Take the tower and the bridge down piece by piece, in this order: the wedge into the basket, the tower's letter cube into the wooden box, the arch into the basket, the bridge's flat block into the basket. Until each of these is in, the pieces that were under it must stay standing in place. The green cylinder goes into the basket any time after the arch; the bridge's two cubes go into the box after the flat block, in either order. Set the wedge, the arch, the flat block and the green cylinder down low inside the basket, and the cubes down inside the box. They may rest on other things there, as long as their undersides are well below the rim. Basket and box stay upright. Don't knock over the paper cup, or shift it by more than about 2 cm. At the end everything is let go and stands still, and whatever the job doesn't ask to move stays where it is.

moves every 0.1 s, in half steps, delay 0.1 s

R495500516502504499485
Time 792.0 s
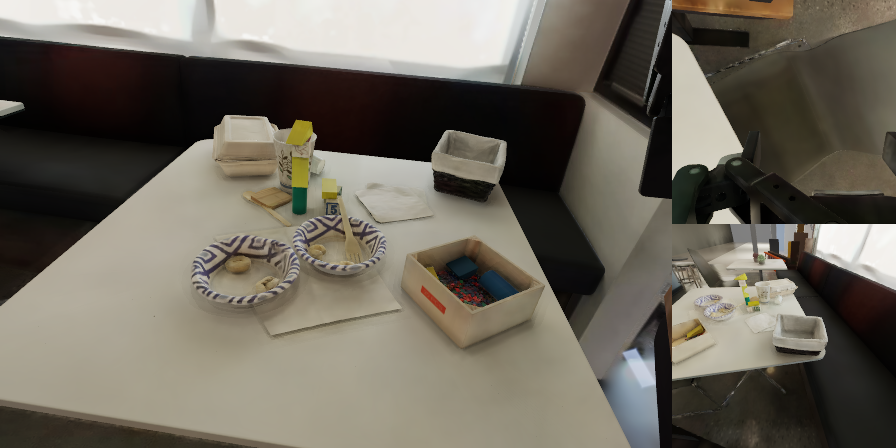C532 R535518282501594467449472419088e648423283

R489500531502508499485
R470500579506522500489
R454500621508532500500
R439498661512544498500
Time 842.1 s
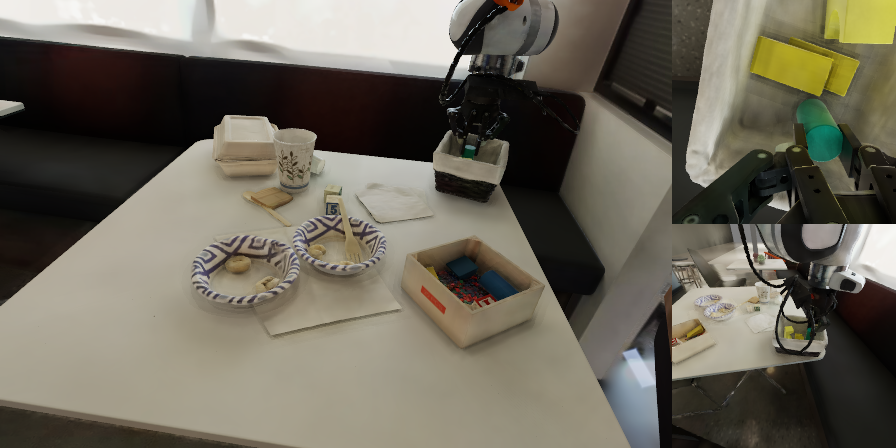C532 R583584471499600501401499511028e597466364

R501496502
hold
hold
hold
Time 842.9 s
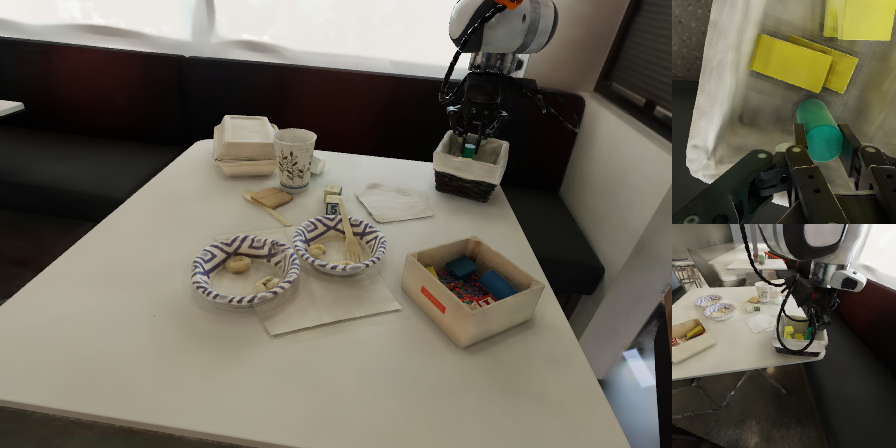C532 R583584471500600500401500511028e597466364

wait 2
R497498499500500500514
R497498499500500500508
R500480494498500501508
R503462489496500499500
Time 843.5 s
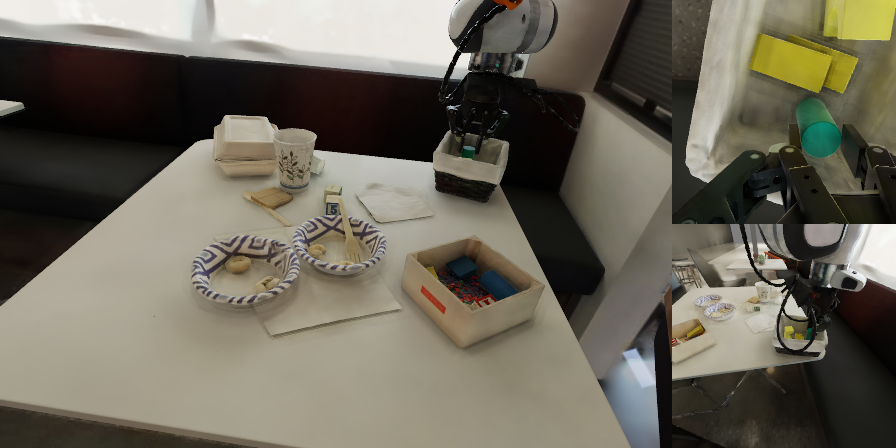C532 R583584471500600500401500511036e597466364

R500430485
R495402485
R467412468498500501526
R441432451500500500526
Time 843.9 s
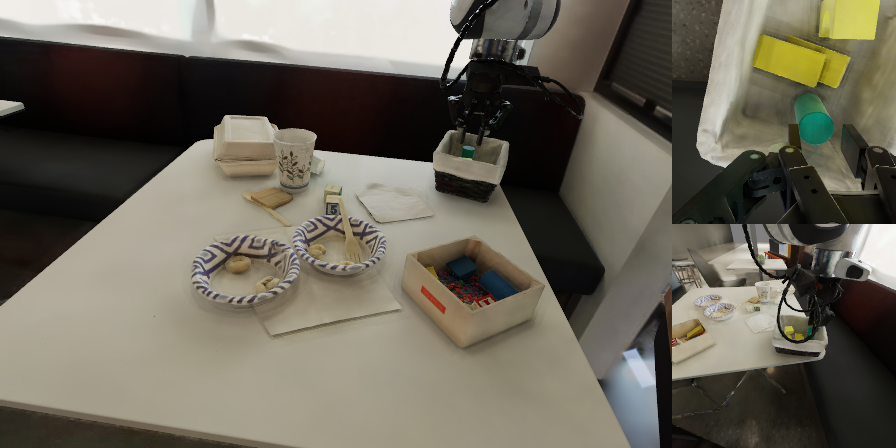C532 R583578471500600499401500511036e597464364

R400462420502498499522
R370484394502498499512
R352494376
R348494369504496499500
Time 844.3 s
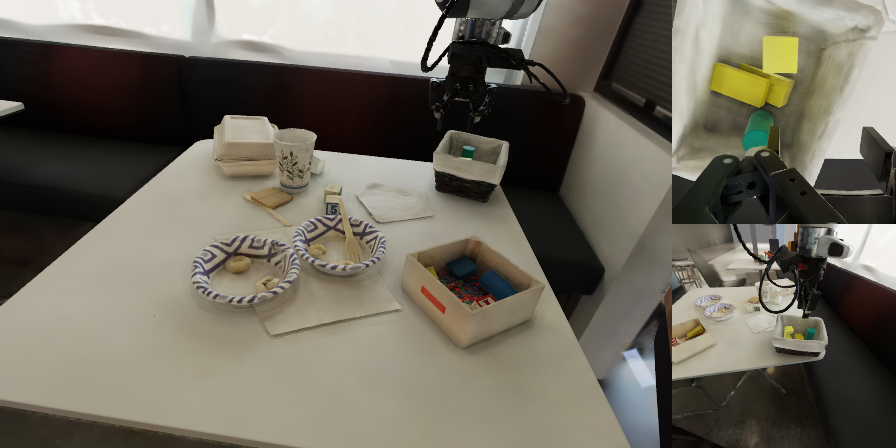C532 R570570466499600498401499511062e593458359

R351492366504496499500
R356490367504496499500
R358488368
R359488372506498498500
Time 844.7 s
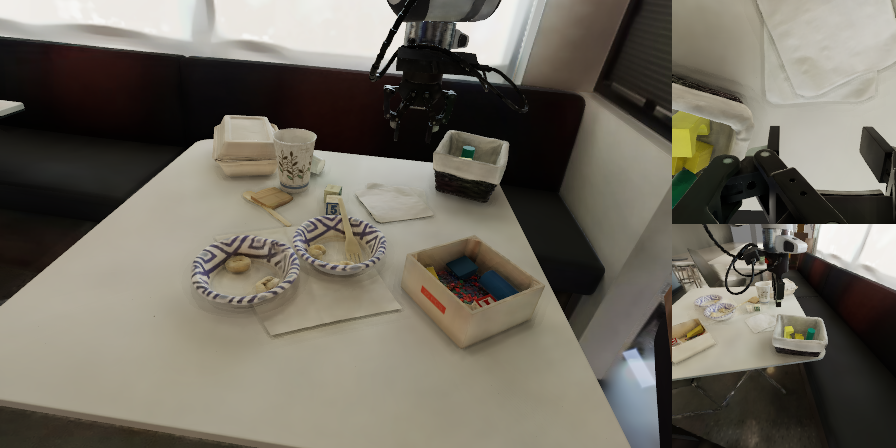C532 R540571446499600498400500509062e582452349

R359500377506496500500
R358510381507496502500
R371548402508496504500
R388582422510498505500
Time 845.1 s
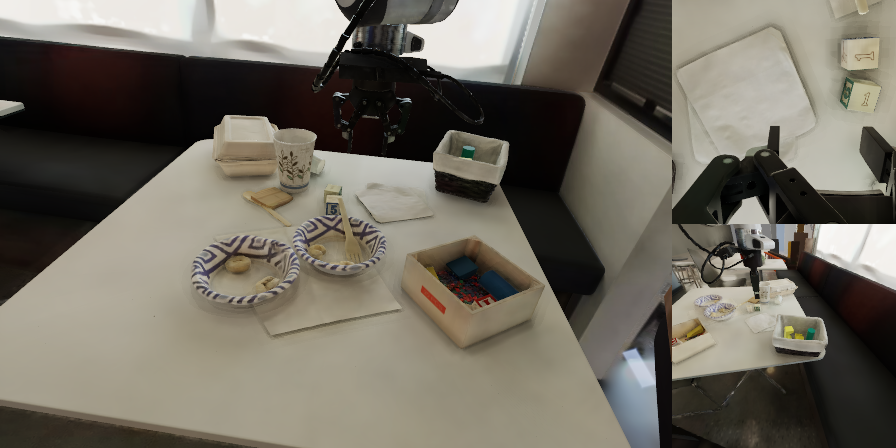C532 R516572428499600498400499508062e575451341

R436594449506498500500
R475596466501498497500
R498566488
R503532503
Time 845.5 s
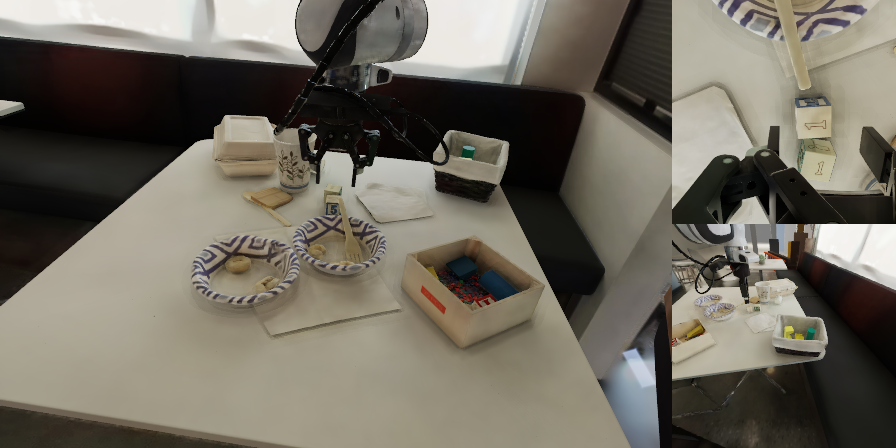C532 R505584417500600499400500507062e568455339

R497506511
R495494510
R494494508
R495498504
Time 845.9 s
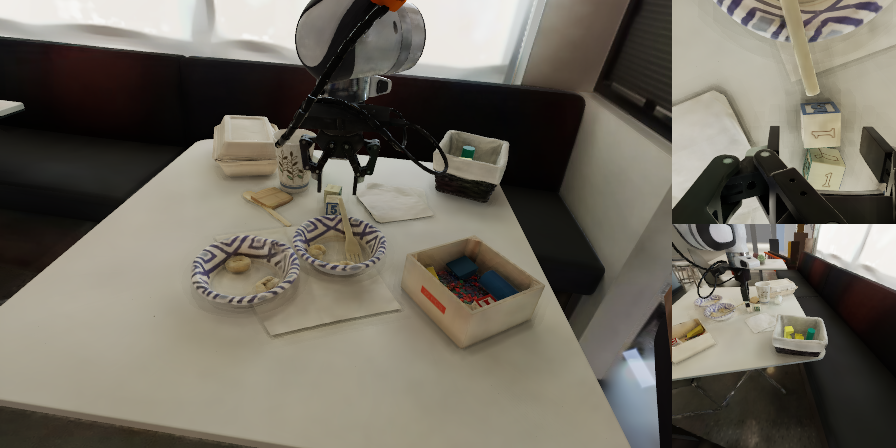C532 R506587418501600499400501508062e568457340

R496498501
R500500500
hold
R503500497
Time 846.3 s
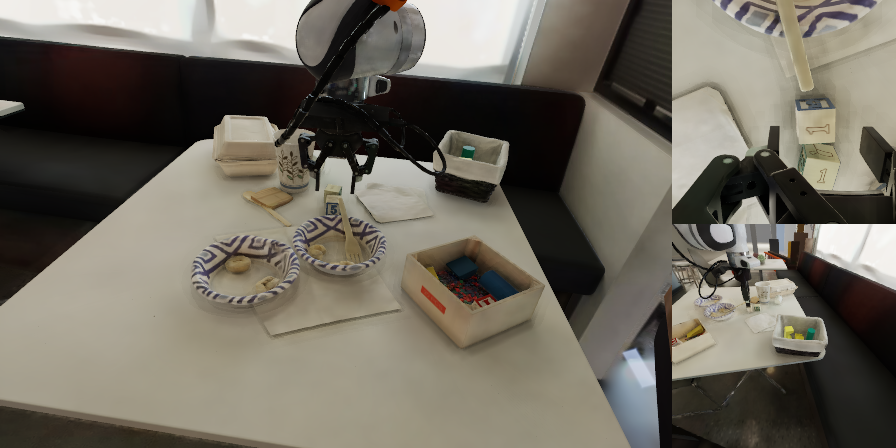C532 R505587418499600500400499507062e568457340

R503498497
R505498494
R505498494
R505498496
R503498497
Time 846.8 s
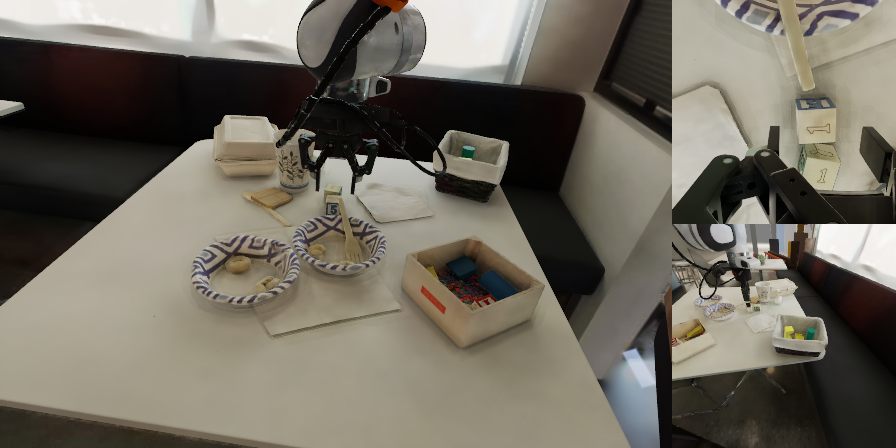C532 R505587418499600500400499507062e568457340

R501496497
R501496497
R501496497
hold
hold
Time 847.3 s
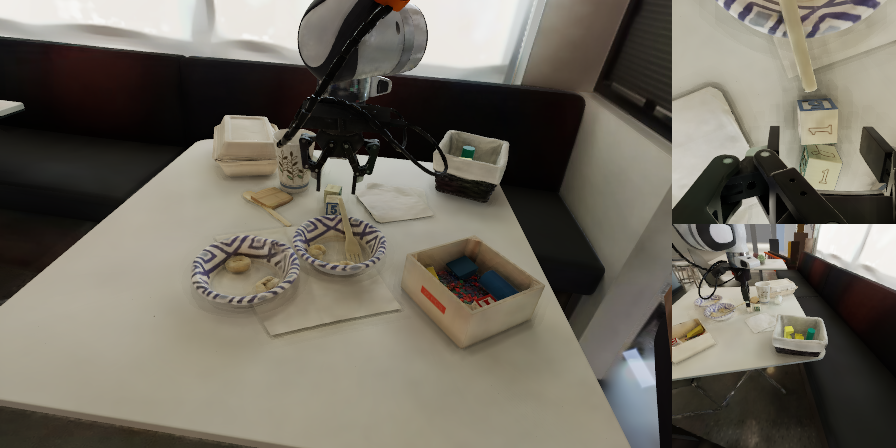C532 R505587418499600500400499507062e568457340

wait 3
R495514504502496499500
R490528507503494501500
R493540504503490501500
R497550503499486498500
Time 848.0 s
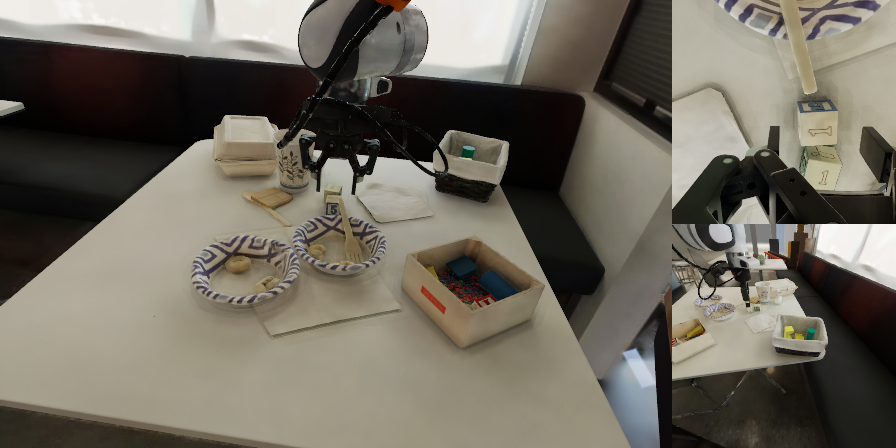C532 R505587418499600500400499506062e568457340

R499546504499488498500
R498534507500490500500
R495522512500492500500
R495514512500494500500
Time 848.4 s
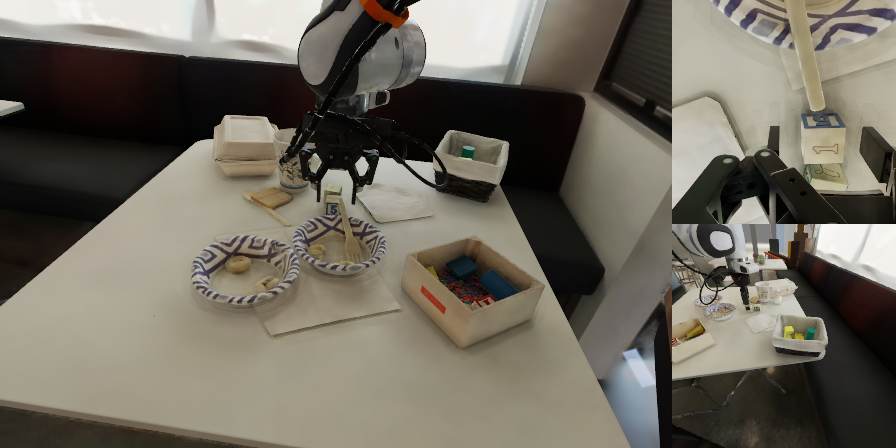C532 R506591416500600500400500504062e567459341

R493512513500494500500
R493510513501494502500
R493510513501494502460
R495510512498496501460
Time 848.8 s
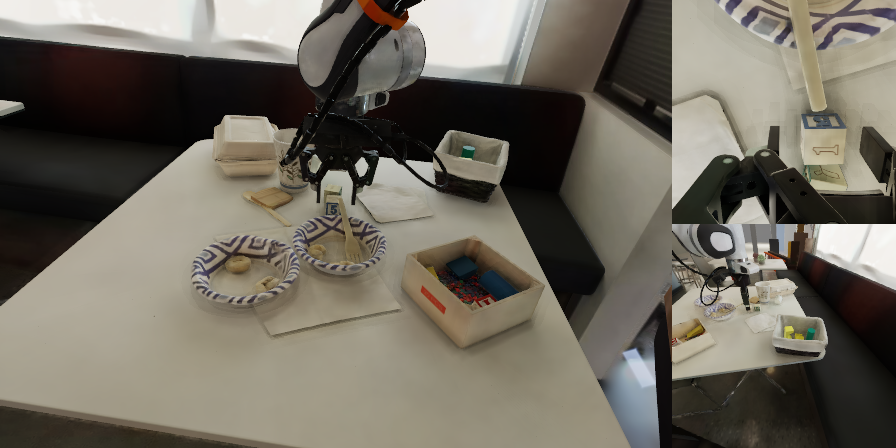C532 R505592417500600501400500502060e567459341

R497508509498500501460
R497506505498500501460
R503484495496502499463
R508464485492500496470
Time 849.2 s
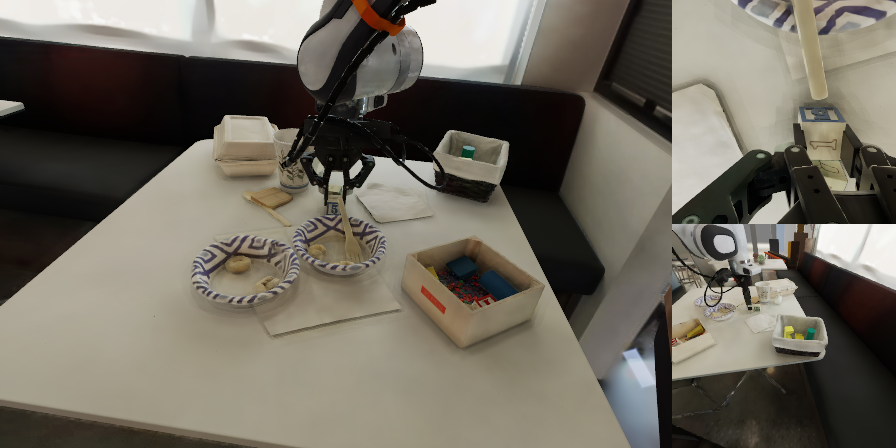C532 R505593419500600501400500500030e567461342

R507414483492502496471
R508368485495502497471
R521356473497498497490
R537364459497496497490
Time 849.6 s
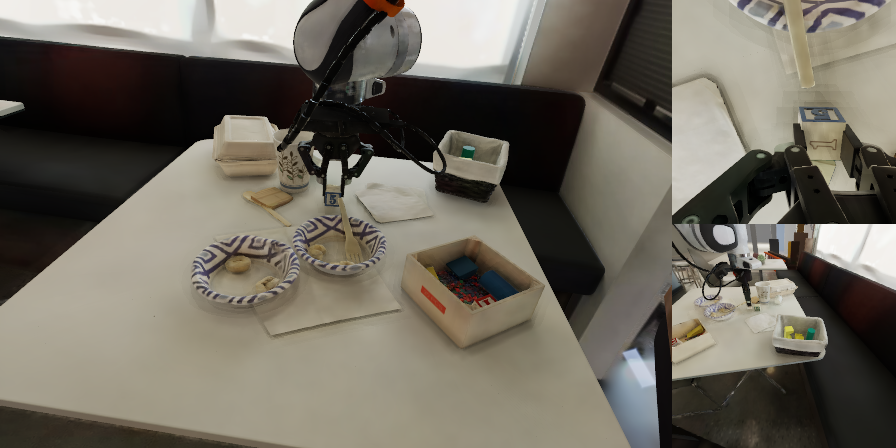C532 R504585419500600499400500500030e568458341

R570406422499486498490
R599446389502478499490
R630474354502472499490
R650484329502468499490
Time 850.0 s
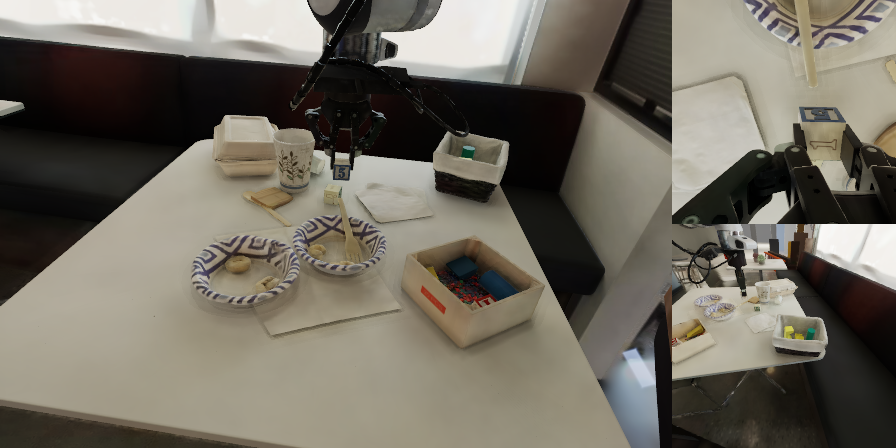C532 R509573414499600499400499493030e575446335

R662482313502464499490
R666476306502464499490
R667472303503462501490
R665470304503462503490
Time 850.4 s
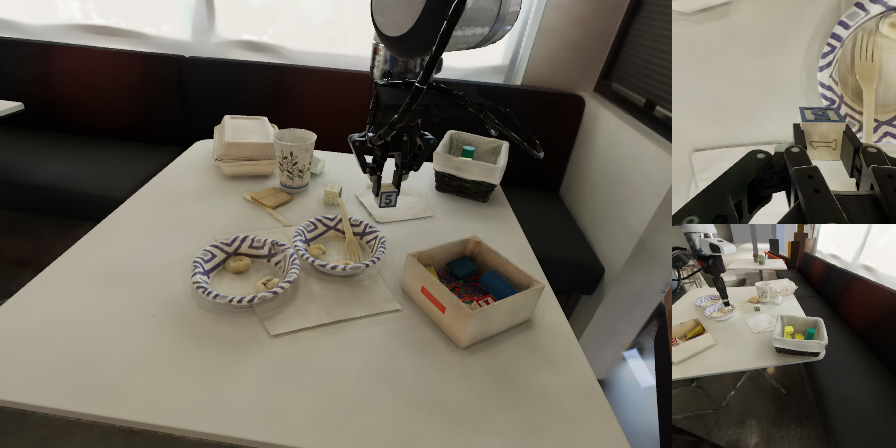C532 R527574393501600499403501476030e585433325

R655474317501464504490
R644478329501468504490
R609510367502476506490
R580542402504482507490
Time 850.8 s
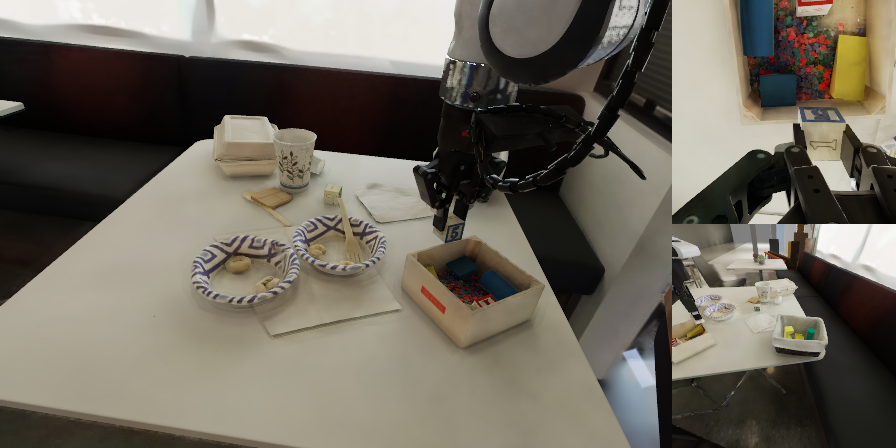C532 R547574370502600499409501459030e599423315

R550566438504490505490
R530578461501494504490
R518568476
R510556484
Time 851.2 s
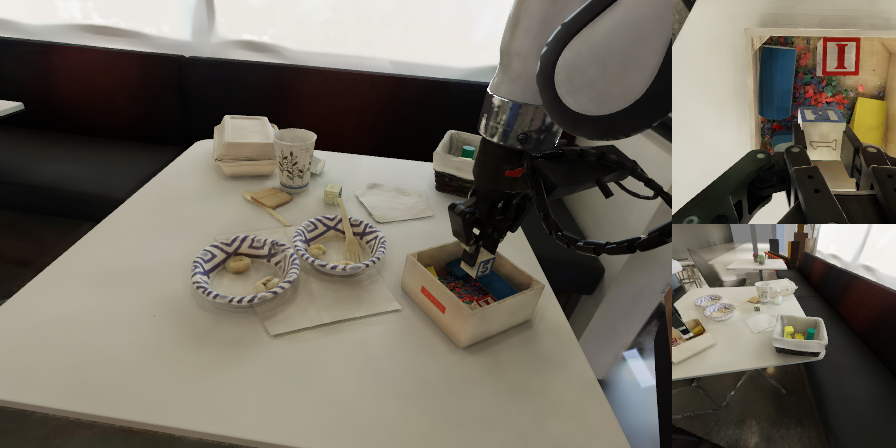C532 R554582361500600500411500453030e599423314

R510534491
R507516496
R506502498
R504494499
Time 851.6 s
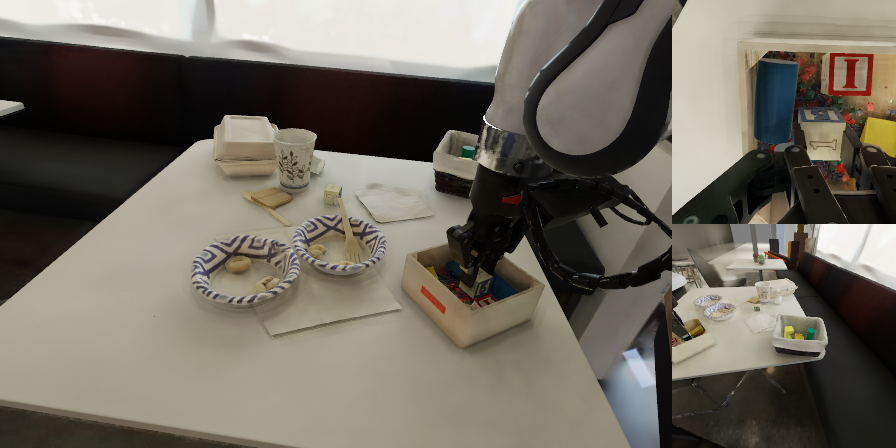C532 R555588360500600500412500453030e593426318

R506494498
R505494496
R507494496
R506494494
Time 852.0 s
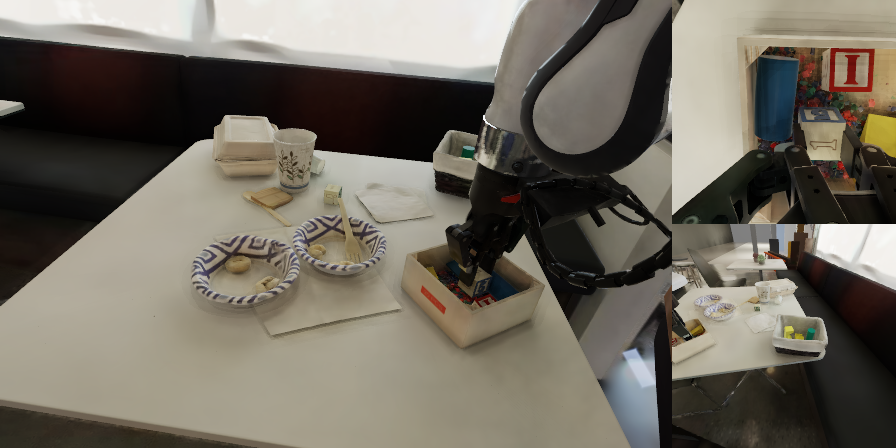C532 R555588360500600500412500453030e593426318

R506494492
R504494492
R503494495
R501494497
